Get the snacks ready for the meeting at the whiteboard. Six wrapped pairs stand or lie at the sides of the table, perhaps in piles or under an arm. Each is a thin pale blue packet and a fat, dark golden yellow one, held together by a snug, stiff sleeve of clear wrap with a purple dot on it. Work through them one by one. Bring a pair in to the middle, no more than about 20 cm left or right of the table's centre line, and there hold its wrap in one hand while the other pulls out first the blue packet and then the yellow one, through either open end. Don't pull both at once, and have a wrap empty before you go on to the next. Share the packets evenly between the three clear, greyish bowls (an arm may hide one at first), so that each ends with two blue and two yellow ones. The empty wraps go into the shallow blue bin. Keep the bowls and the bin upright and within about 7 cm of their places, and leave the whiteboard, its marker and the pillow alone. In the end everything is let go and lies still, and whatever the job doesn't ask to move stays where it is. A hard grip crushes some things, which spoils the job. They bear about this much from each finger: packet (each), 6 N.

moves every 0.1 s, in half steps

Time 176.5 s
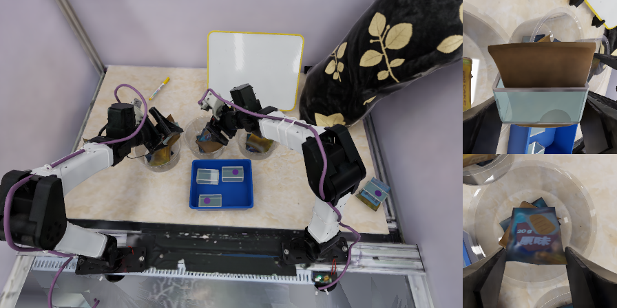C561 R483692378425559530533494594063 L451689372547558567567427516074

R480524507488494509500 L505496514529512521490
R482520509492494508500 L505492514525510517490
R484518509494494508500 L503494512525508517490
R484514509496496508500 L504496510523508517490
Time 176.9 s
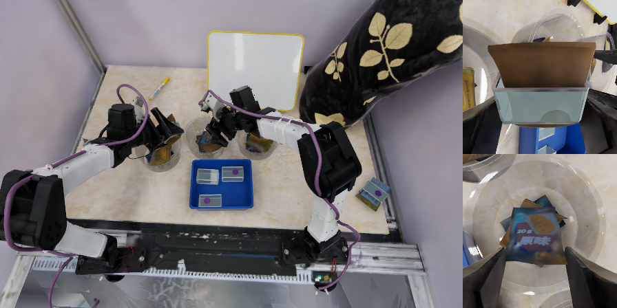C561 R483695378424559527532497595063 L451689373547555569571430508074

R484516509496496508500 L504496510525508517490
R486522507496496508500 L504494510525508517490
R486522503494496506500 L505492512525508517490
R490520500494496506500 L503490512525508517490
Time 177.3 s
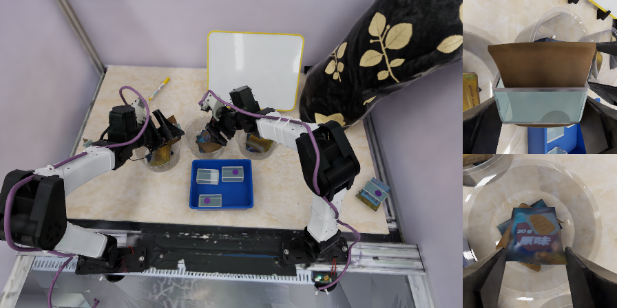C561 R482695379423558528532496595063 L451690373548553570574433500074

R490518496492494504500 L505488512523506513490
R492518496492494504500 L504490510519504511490
R492520496492494504500 L504490510514502507490
R492520496492496504500 L504490510512500507490
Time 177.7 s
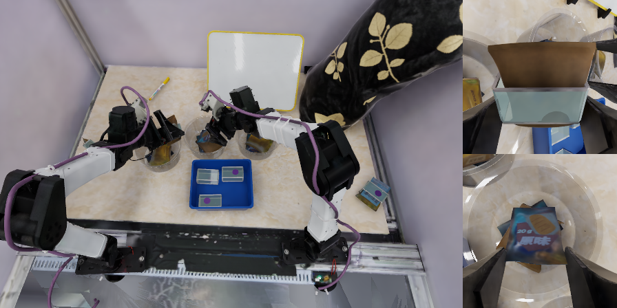C561 R482696379423557527532498595063 L451690374548552571576435495074

R492516496494496504500 L504490508512500505490
R494506498 L504490508510500506490
R496498498 L504490508510500506490
L500492506506498504490
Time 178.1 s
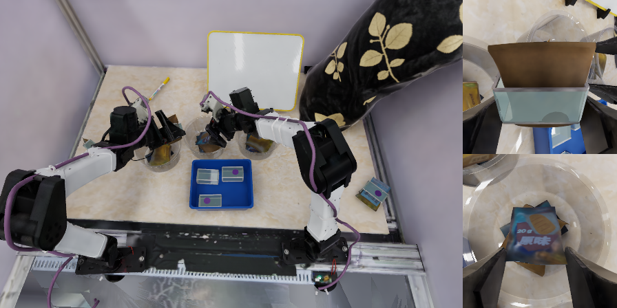C561 R481698379421557525530500595063 L451690374548550572577437493074

L498494504
L498494502
L498496500
L500496500
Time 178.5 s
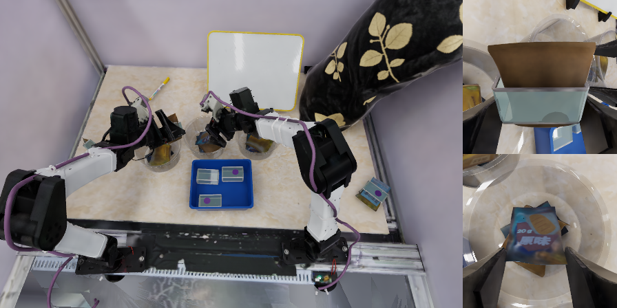C561 R481698379421556525530500595063 L451690375547550573578438493074

L500496498
L500496498
L500496498
L500496498
L500496498
L500496498
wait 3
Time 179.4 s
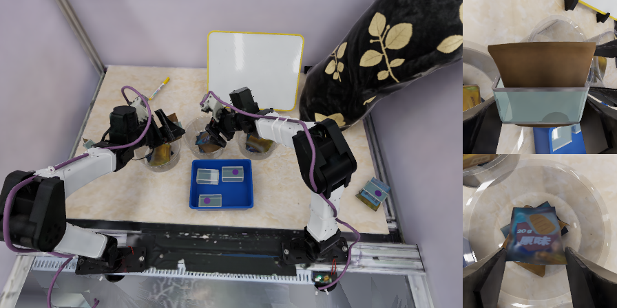C561 R481698379421556525530500595063 L451689375547549574578438492074

hold
hold
R502500502500500498524 L498504500504506504490
R502500500500500498524 L494504500510510508490
R504494500500500498518 L488506501521518517490
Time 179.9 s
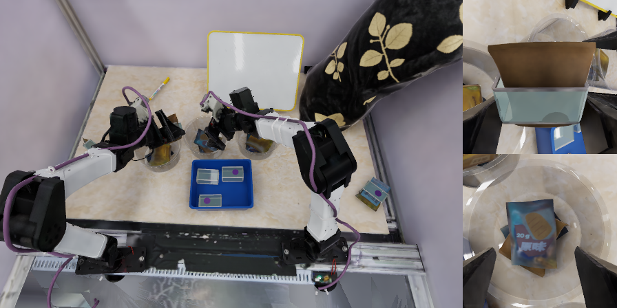C561 R481698379421556525530500595086 L451690374547549573579440490074

R508488498 L484502505531524523490
R516472495 L480496509539528526490
R524456493 L479490513545530528490
R527438487494506502500 L481486513549530530490
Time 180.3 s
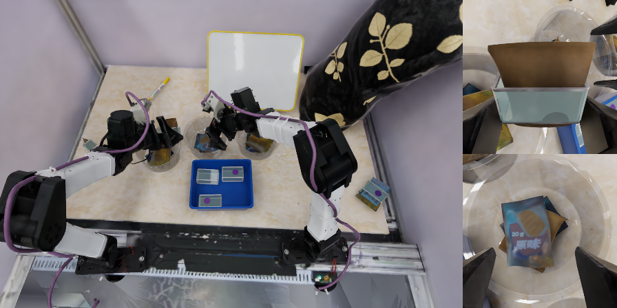C561 R483698379422558525531502595086 L448692374550545573583452473074

R525416481492510506500 L485484513550532532490
R513412475485518513500 L487482513552532532490
R505420470475524517500 L489480513552532534490
R496440468465530520500 L492480510552530534490
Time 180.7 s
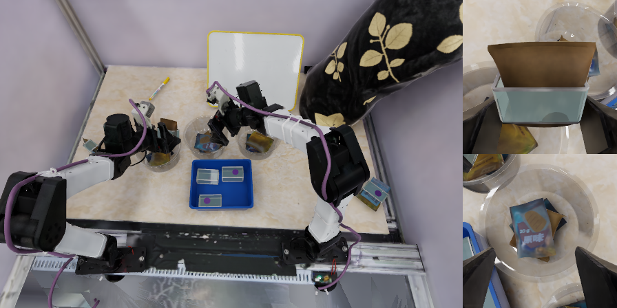C561 R485688377421555528539509592086 L447692374555539574584472453074

R492456466459532520500 L494480508552530534490
R490466464457534520500 L498478508552530532490
R490468466457536520500 L502478506552530532490
R489466471459536522500 L504478506552530532490
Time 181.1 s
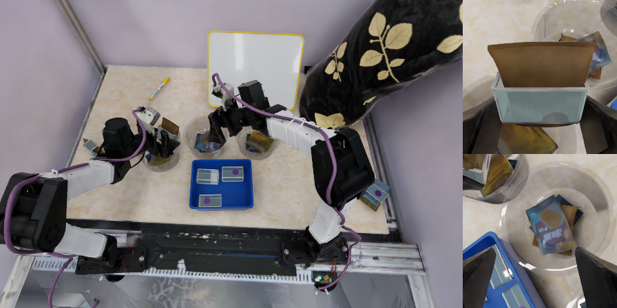C561 R485685373422555530552531580086 L447691374560532573579495438074

R481460473463536524500 L506476504552530532490
R477456475465536524500 L510474502552530532490
R477456477465538524500 L512474499552530532490
R477454479465538524500 L514472497554532532490
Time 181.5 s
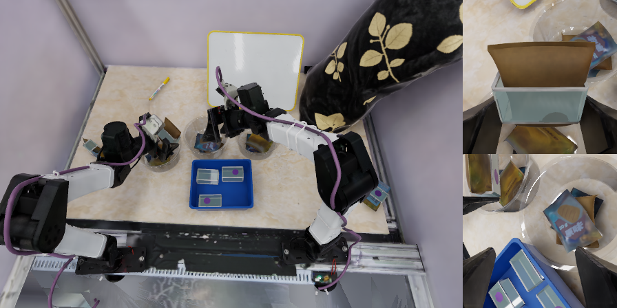C561 R482683370422554532559548564086 L447690374564528572571516431074

R481456481465538524500 L516474497554532532490
R481456481465538524500 L516474495553532530490
R481456481467538524500 L516472493553530530490
R481458481467538524500 L516472491553530530490
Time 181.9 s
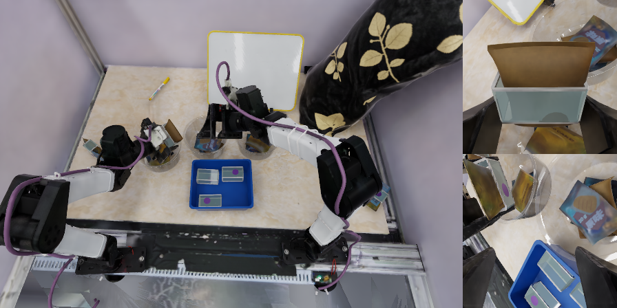C561 R480680367423553536564566539086 L448688373570522568555543429074

R481458481467538524500 L516472489555530529490
R483458481467538526500 L515470487555530527490
R483458483465538526500 L513470487557530527490
R483458483465538526500 L511472487553526524490
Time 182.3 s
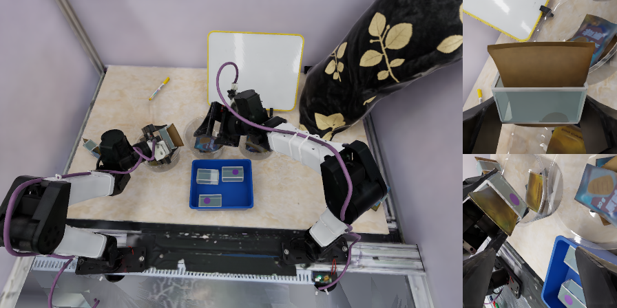C561 R478678364425553539562577515086 L450685370577516562539565435074

R481458483467540526500 L511470487549524522490
R481460481467540524500 L508476492541518518490
R483462481467540524500 L506478494535516514490
R483462483467540526500 L502484496527512511490
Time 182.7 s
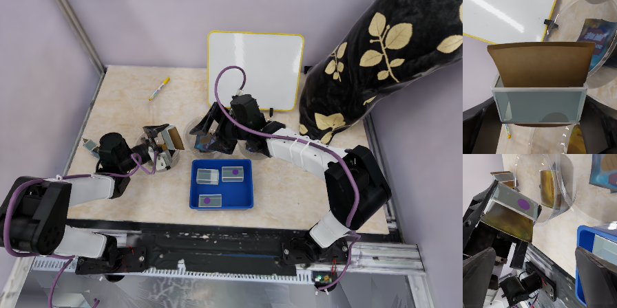C561 R475675360427554542555583490086 L452682369581512558528578444074

R485466485465540526500 L500488496520508507490
R483468487465540526500 L498492498514506505490
R481466489467540526500 L496496500508502504490
R480470493471536525500 L496498502506502502490
